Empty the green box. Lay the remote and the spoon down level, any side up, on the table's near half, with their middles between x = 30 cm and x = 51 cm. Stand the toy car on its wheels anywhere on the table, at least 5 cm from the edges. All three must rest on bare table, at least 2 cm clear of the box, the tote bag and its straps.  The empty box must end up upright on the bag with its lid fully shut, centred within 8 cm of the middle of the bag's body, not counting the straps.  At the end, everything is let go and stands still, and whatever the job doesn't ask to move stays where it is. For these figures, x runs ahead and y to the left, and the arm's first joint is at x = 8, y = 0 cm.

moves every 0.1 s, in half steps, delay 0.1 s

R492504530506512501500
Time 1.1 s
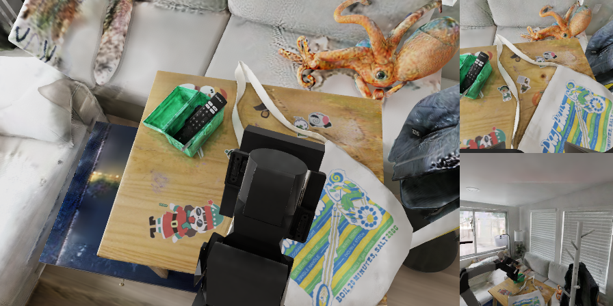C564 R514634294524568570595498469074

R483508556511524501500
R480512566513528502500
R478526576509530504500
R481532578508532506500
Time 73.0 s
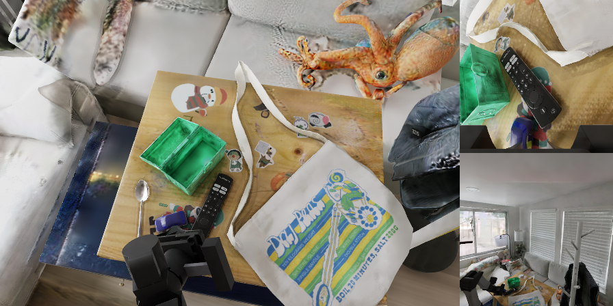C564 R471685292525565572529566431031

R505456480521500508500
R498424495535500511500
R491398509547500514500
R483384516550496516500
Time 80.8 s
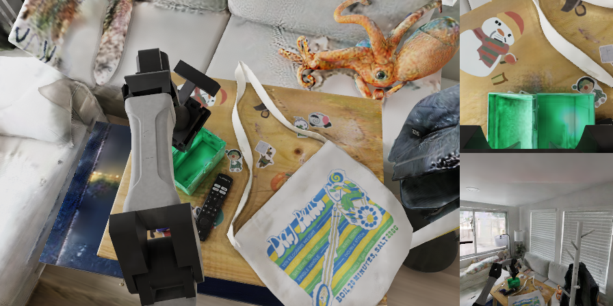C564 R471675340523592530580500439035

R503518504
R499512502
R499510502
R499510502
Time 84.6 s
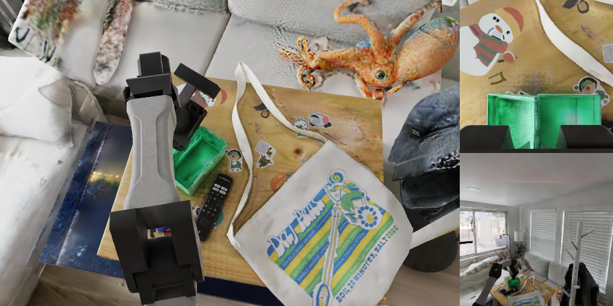C564 R471677340524593530580499440012

hold
R499478502504500500490
R500456504510500503490
R499430502515500501490
R500406500520500501490
R497380501526500502490
R499370502529500501490
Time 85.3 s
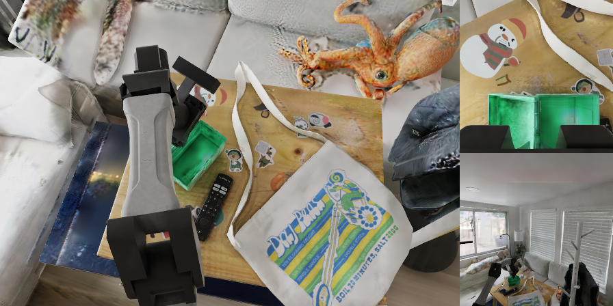C564 R471669340523591535580503440011

R516384499526500502490
R531404495522500500490
R556440481514502498490
R577472471505504498490
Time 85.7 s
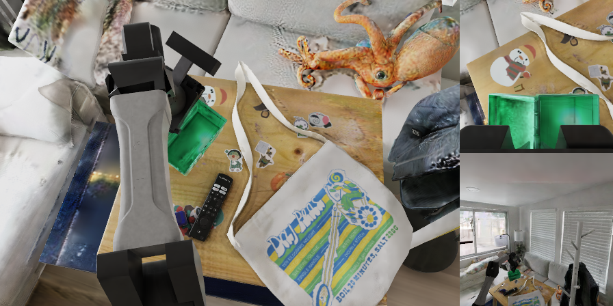C564 R473649340521585548580513442011

R578498474
R575508479500504500490
R569512478502502501490
R570508472501502503490
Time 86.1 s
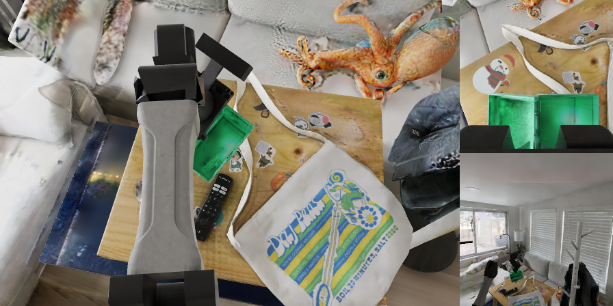C564 R487649333525586544578510438011

R550500485
R554496487506502501490
R557500484504502500490
R570506472502502501490
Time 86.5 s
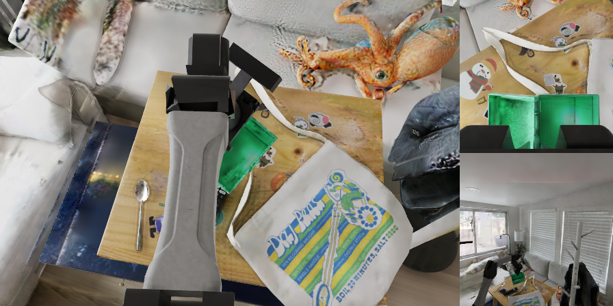C564 R496648329526587543576509435011

R554506482
R559506480503502499490
R559504480503502499490
R569506474501502498490
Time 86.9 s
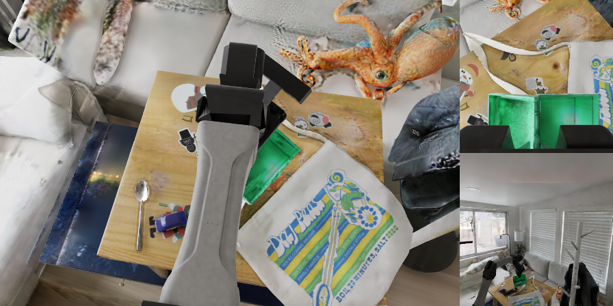C564 R507648324528587540573508432011

R554506482
R560506478503504499490
R561506477503502499490
R571508470501504498490
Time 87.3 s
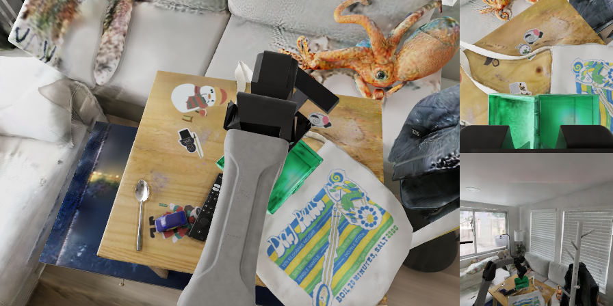C564 R516648319530588538571506430011

R556506481
R559506480503502499490
R560508478503502499490
R572508473501504498490
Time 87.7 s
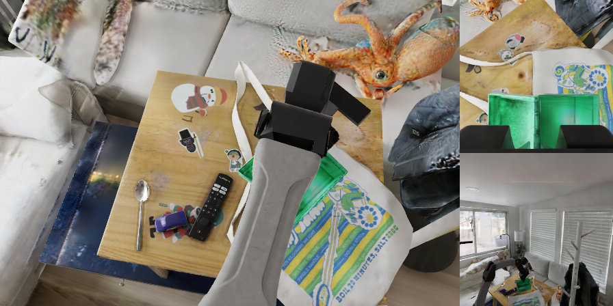C564 R527648314532588535568505427011

R557506479
R562510484504504497490
R566512488504504497490
R572514491504506497490
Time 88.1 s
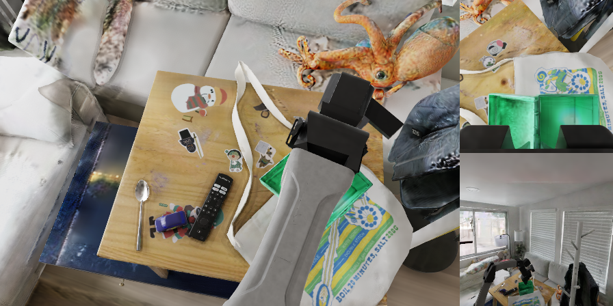C564 R537648309534588533565504424011

R567540491500508500490
R556564495496506504490
R533594505492502507490
R515622510486498511490
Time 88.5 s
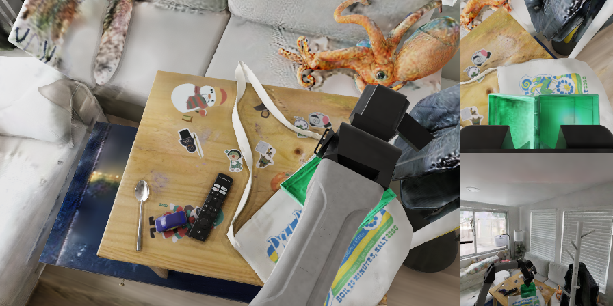C564 R546649305536588532561503421011

R504612511487496512490
R502606510488498510490
R504592511492498507490
R504584513495498506490
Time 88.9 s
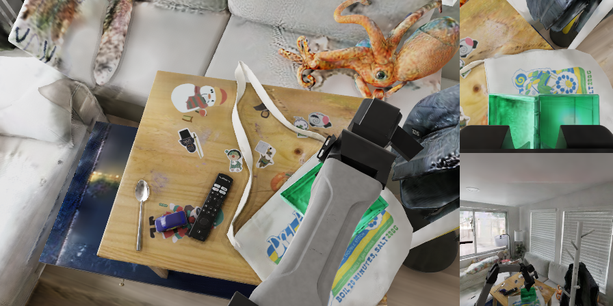C564 R547660305533591526561501421011

R504586511495498506490
R501584507495498506490
R501574507495498506490
R500568504495498506490
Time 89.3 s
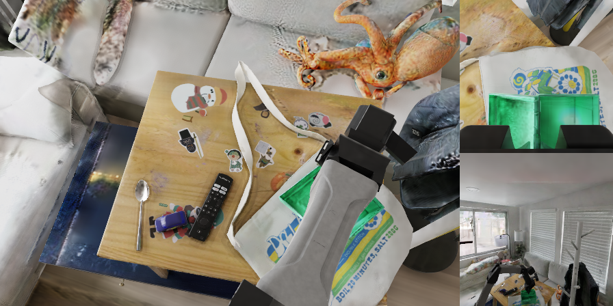C564 R547665305532591525561500421011

R499566502495498506490
R496568498495498506490
R494570495494498508490
R495564497495500506490
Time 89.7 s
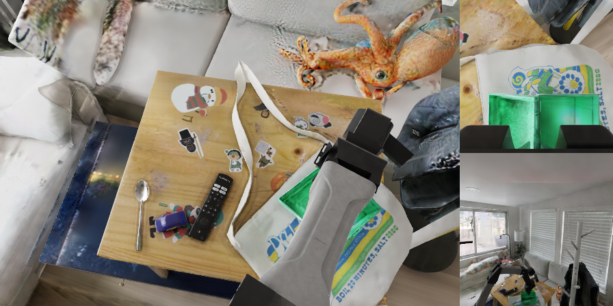C564 R547668305532592524561500421011

R495548502496500504490
R497538505
R497536505
R497536505
R497536505
R498536504
R498536504
R497536505
R500534504
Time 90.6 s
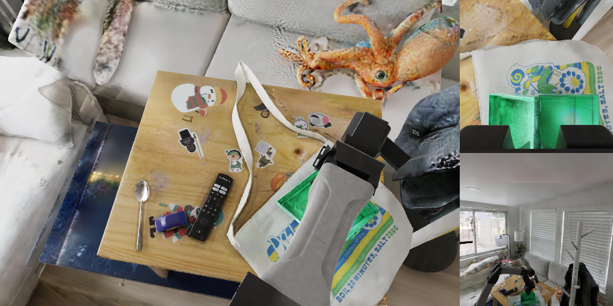C564 R546670305531592523561500421011

R498528504
R499516502
R498506499
hold
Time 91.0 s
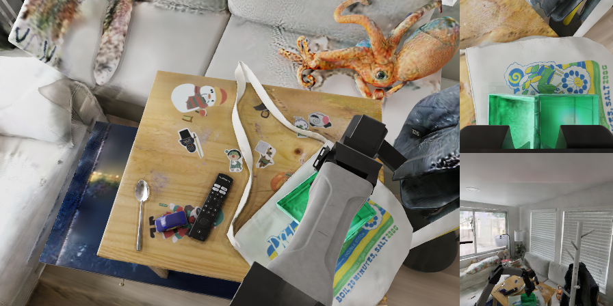C564 R547674305530593522561499421011

hold
hold
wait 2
R498506499
R498512499
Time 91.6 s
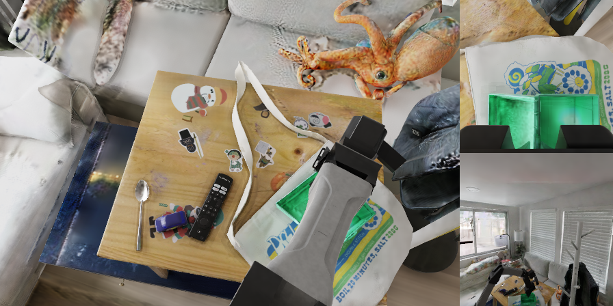C564 R547674305530593522561499421011

R499516497
R500512500
R501502503
R500496500
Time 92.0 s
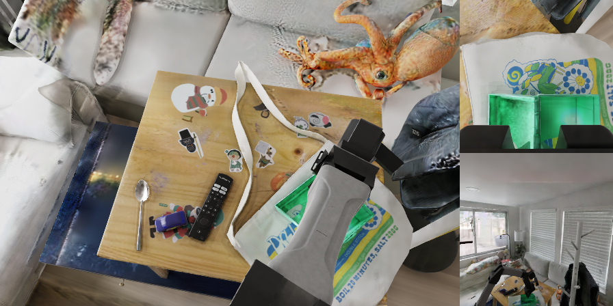C564 R546676305530593522561499421011

R499496502
R499496502
hold
R499496502
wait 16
R500496500501500498517
R500496500501498498517
R506474487491504491516
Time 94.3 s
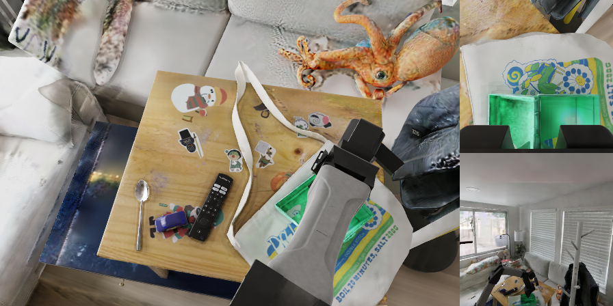C564 R546676305530593522561500421021

R512450475484508483500
R505440489479510470500
R495444502477508462500
R477466515472506457500
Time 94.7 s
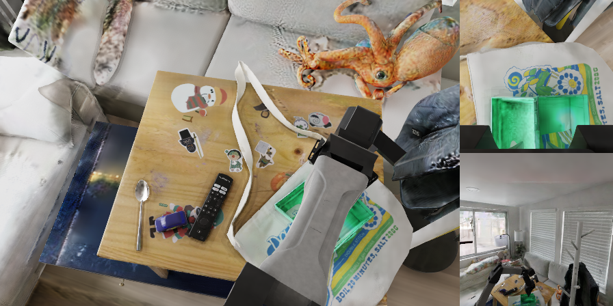C564 R547669306538591519559492420028

R473486518470506456500
R487506504472508466500
R496528494473508478500
R501532489477506484500
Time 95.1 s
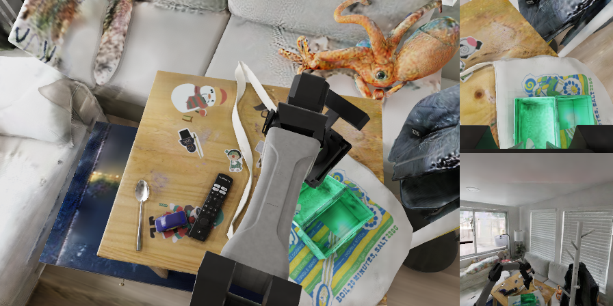C564 R539664314555583513558474423028

R505528494480504486500
R501522498484502488500
R495520502487500491500
R495520502488500492500
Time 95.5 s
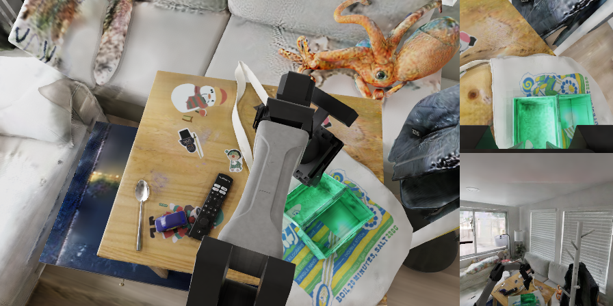C564 R538666315559580509556468424028

R498522499487500494500
R498524499487500494500
R498524499487500494500
R500522496487500494500
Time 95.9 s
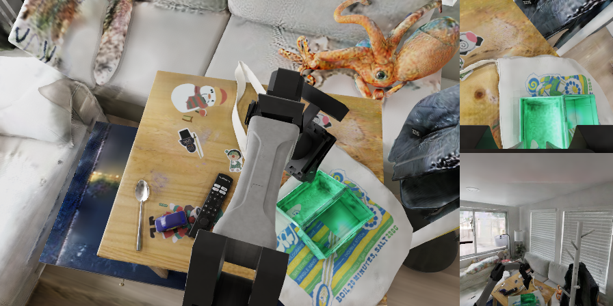C564 R536667317560579509556466424028

R504520493489500495500
R507518490491502496500
R508516488490502497500
R508518488490502497500
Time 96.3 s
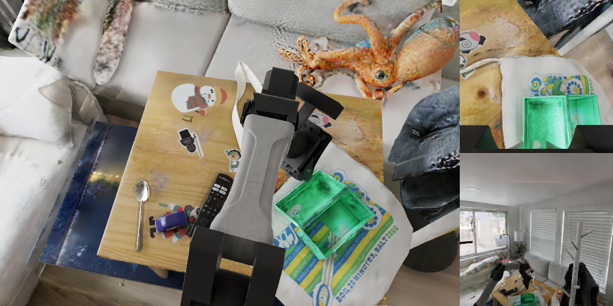C564 R536667318561579508556465425028

R508518488490502497500
R507516490492502498500
R506510492494500499500
R505504494
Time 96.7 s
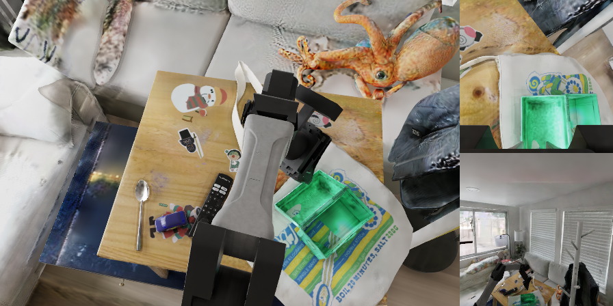C564 R536669317562579506555462426028

R504500496
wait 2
R498510504495500502500
R495520511492500503500
R496530516491500504500
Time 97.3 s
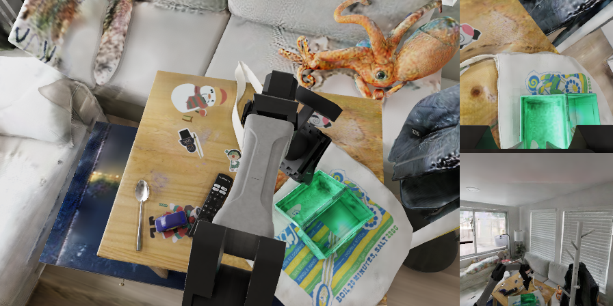C564 R537670317562579504555460427028

R498538517492500503500
R498536508494500504500
R498530504496500504500
R498524504
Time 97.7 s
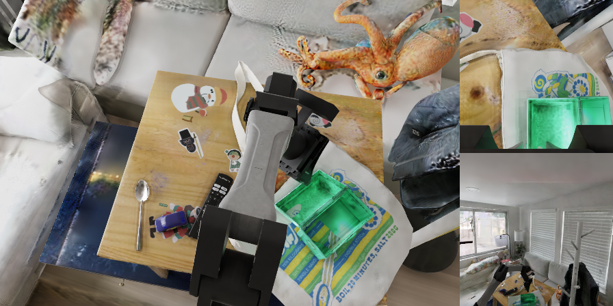C564 R537676319561579500556458429028

R498516504
R498518504499500502500
R499522502498500504500
R498528499
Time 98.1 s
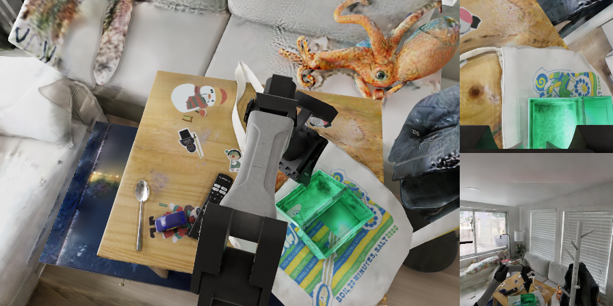C564 R537677318560580499556457429028

R498530499496500503500
R498528499
R497528501
R497524501
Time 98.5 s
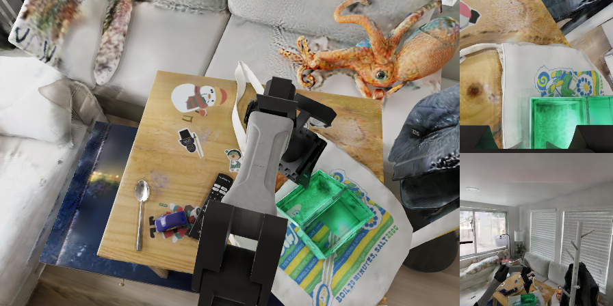C564 R537679318560580498556456430028

R497520501
R499518502
R499518502
R499518502
R497516501
R498512504
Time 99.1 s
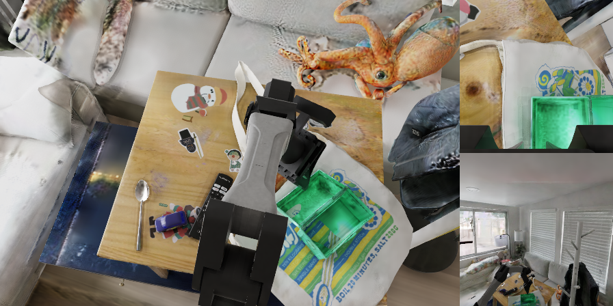C564 R537681318560580497556455430028

R500506504
R499500506
R498498504
hold
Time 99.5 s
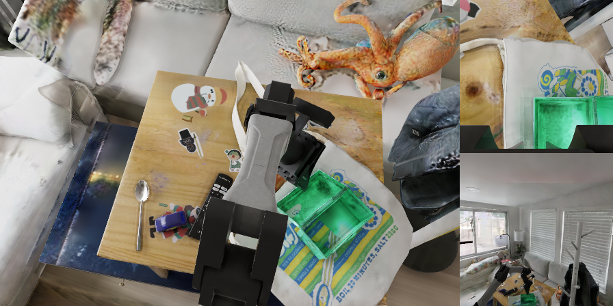C564 R537682318560580497556456430028

hold
R497498501501500503471
R497498501499500502471
R499498502499500502486
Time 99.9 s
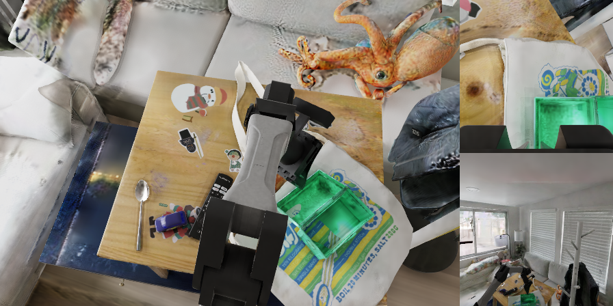C564 R537682318560580497556456430009

R500498500499500502495
R500498500499500502495
R500498500499500502495
hold
hold
